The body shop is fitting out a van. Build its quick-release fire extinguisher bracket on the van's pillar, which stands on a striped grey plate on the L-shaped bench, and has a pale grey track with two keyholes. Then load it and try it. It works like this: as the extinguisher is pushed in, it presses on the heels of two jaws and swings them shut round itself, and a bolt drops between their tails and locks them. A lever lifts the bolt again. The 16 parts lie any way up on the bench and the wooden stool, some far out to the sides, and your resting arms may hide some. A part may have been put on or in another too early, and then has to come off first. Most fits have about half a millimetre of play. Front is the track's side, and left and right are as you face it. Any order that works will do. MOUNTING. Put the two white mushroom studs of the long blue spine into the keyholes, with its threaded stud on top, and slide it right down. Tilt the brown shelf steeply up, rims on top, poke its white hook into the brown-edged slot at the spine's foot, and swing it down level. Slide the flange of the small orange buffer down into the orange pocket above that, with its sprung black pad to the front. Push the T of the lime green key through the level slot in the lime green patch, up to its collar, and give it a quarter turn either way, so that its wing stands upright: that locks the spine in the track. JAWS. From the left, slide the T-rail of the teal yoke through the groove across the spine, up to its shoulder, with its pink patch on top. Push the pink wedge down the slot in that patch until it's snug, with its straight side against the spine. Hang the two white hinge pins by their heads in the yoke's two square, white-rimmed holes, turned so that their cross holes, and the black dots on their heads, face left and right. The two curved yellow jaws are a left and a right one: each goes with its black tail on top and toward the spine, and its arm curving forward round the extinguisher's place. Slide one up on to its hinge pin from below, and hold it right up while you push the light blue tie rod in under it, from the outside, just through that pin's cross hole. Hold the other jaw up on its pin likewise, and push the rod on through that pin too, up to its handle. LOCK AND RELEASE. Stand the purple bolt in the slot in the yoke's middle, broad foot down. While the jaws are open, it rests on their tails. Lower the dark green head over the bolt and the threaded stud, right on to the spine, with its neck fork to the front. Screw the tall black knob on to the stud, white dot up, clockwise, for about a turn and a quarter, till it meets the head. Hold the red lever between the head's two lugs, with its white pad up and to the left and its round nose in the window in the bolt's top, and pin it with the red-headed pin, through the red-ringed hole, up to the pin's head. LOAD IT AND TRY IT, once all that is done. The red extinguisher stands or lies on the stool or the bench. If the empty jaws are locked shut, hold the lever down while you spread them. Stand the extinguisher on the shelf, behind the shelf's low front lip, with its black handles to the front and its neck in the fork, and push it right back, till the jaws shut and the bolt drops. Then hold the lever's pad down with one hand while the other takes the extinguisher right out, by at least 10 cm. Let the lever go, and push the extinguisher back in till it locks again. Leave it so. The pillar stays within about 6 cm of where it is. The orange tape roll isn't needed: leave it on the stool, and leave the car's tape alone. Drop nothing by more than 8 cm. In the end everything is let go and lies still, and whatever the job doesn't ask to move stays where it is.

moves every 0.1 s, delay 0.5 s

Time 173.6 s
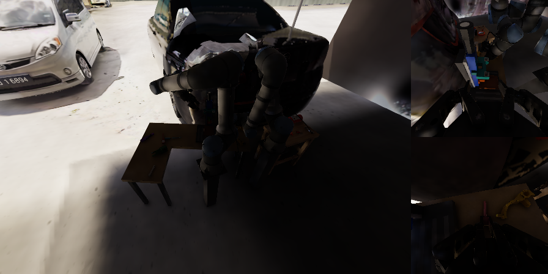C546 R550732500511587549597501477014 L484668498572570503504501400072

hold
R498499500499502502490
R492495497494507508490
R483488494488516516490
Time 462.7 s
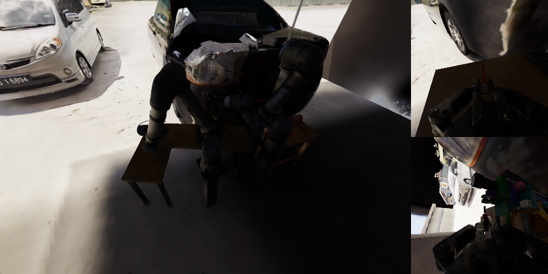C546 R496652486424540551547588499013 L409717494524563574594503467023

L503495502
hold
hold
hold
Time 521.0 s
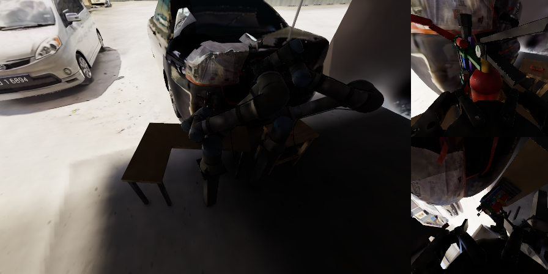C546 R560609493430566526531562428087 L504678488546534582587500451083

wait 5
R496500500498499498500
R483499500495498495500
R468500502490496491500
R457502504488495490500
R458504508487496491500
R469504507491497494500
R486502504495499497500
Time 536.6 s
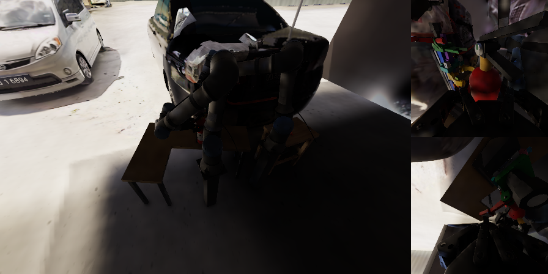C546 R478647500459582461570500428000 L492676457584533542545499411071

R503483500
hold
R500498500
R500498500
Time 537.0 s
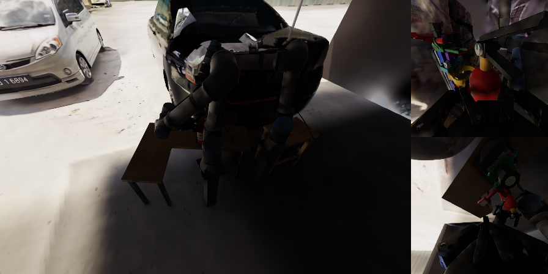C546 R480631500460582461570500428000 L492676457584533542545499411071

R500498500
R500498500
R500498500
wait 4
L508501511499498501490
L527501534499493501490
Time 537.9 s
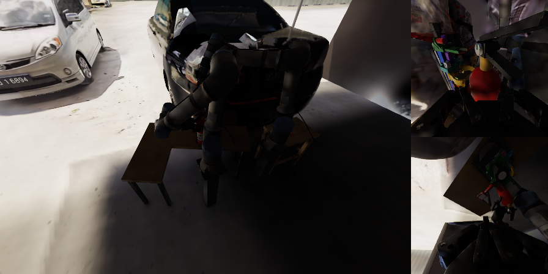C546 R481625500459582461570500428000 L492676457584533542545499411071

L545501552499489501490
L543500547500490500490
L523500524501495500490
L507500506
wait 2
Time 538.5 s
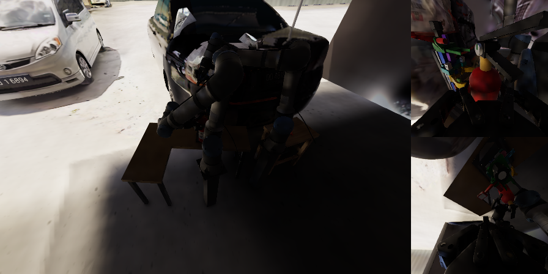C546 R481624500459582461570500428000 L497676464582534546550499413071

hold
hold
L501501510499492500490
L500501528499477500490
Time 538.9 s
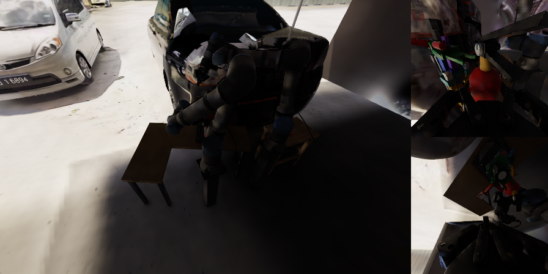C546 R481624500459582461570500428000 L505676473579534552555500417071

L498501534499471500490
L497500522500481500490
L498500506500495500490
hold
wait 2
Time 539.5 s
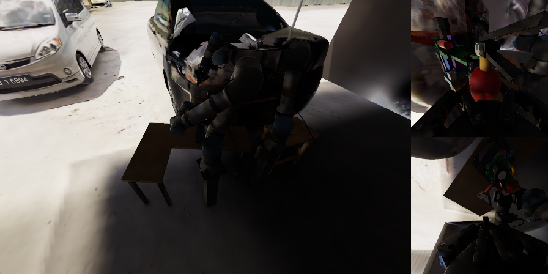C546 R481624500459582461570500428000 L506676478569534563568499426071

hold
L499500502500499500490
L500500503501498500490
L500500503501497500490
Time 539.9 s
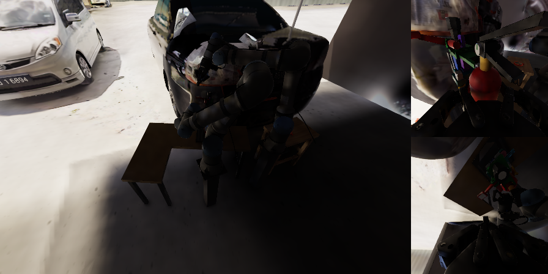C546 R481624500459582461570500428000 L505676482562534570575499434071

L500500502500497500490
L500500503500496500490
L500500503500496500490
L500500502
L499500502
L500500502500498499490
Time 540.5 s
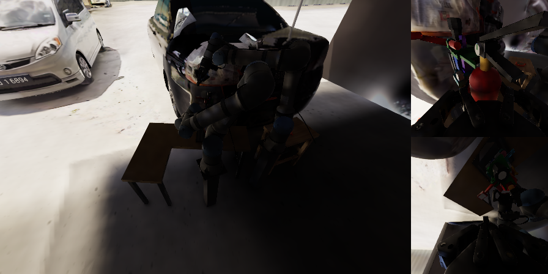C546 R481624500459582461570500428000 L505676483560534572577500436071

L500500503500497499490
L500500503500496500490
L500500503500497500490
L500501503500497500490
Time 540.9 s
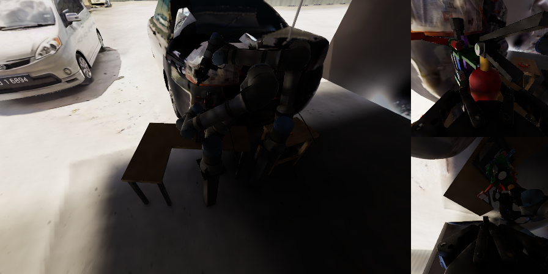C546 R481624500459582461570500428000 L505676483558534574579500438071

L500501502
L500500502500498500490
L499500502500498500490
L500500503500497500490
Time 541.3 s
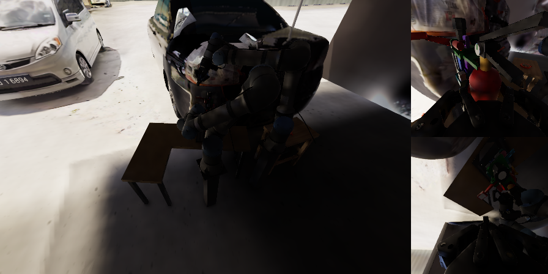C546 R481624500459582461570500428000 L505676484556534576581499441071

L500501503500497500490
L500500503500497500490
L499500503500497500490
L500500502
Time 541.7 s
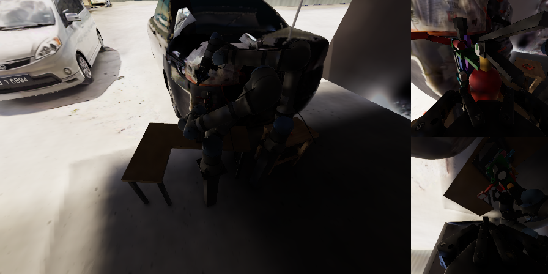C546 R481624500459582461570500428000 L505676485554534577582499443071

L500500502
L500500502500498500490
L500500503500497500490
L500501503500496500490
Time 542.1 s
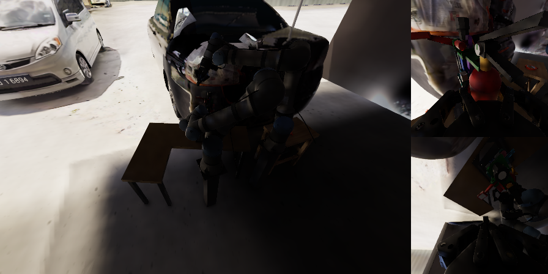C546 R481624500459582461570500428000 L504676486551534579585499447071

L499501503501497500490
L500500503501497500490
L499500502
hold
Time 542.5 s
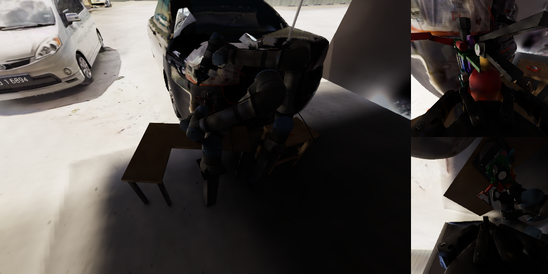C546 R481624500459582461570500428000 L504676487549534580585499448071

hold
hold
hold
L500501500
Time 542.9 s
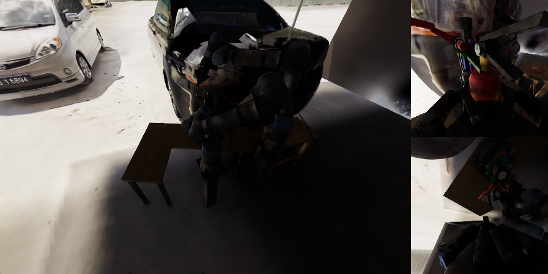C546 R481624500459582461570500428000 L504676488546533582587500451071

L500502500499500499490
L500503500
L500500500500500500490
L500500500500500500490
L500499499
hold
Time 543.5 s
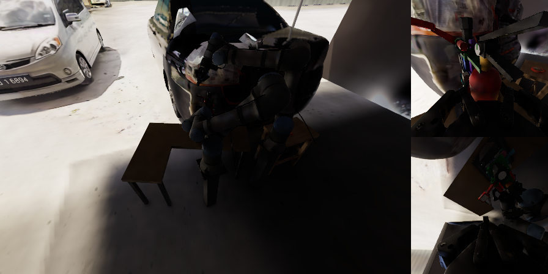C546 R481624500459582461570500428000 L504677488545533583588500452071

hold
hold
hold
hold
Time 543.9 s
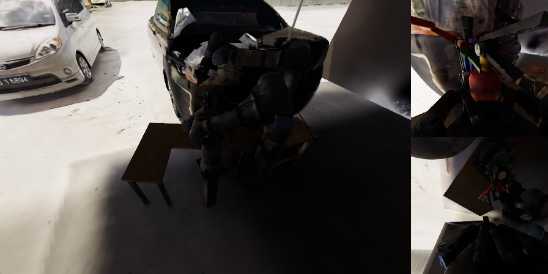C546 R481624500459582461570500428000 L504677488546533583588499452071

L500501499
hold
L500502499
L501502499
L501503499
L500503500
L500503500
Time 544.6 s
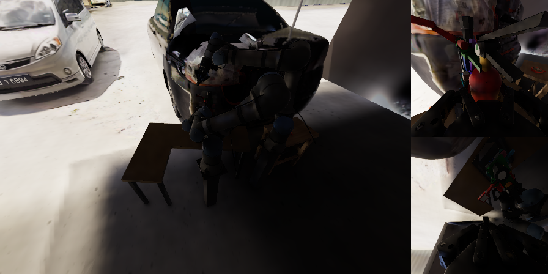C546 R481624500459582461570500428000 L504677488546534582588499452071

L500503500
L501503500
L501502500
hold
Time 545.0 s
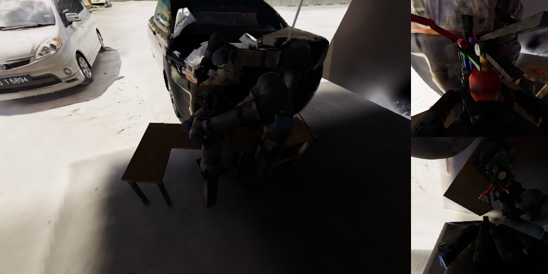C546 R481624500459582461570500428000 L504677487546534582588499452071

L500500500
hold
L500499500
hold
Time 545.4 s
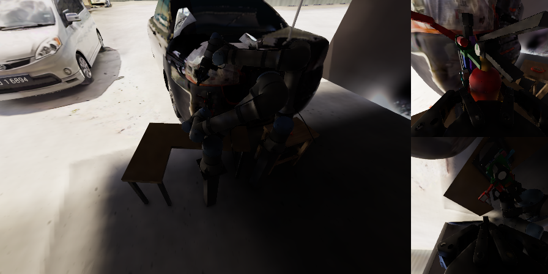C546 R481624500459582461570500428000 L504678488545533583588499452071

hold
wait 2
L500500500500500500514
L500500500500500500512
L500500500500500500512
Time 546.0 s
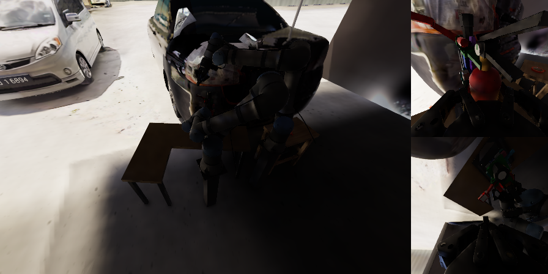C546 R481624500459582461570500428000 L504678488546533583588499452071

L500500500500500500510
hold
hold
hold
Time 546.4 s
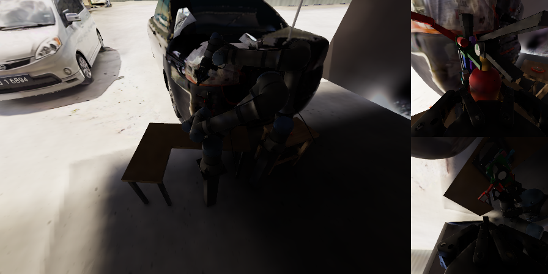C546 R481624500459582461570500428000 L504678488546533583588499452072

hold
hold
hold
hold
